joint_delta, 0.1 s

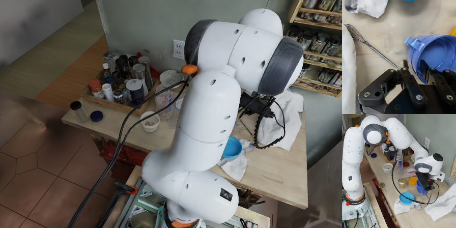R joints -8 15 -7 -129 19 141 -26, 517 -110 78, 1 18 -98, 8 98 18, 30. Camera -202 -32 854, 60 22 -77, 35 -94 0

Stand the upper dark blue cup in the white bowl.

R503498504488503512500501
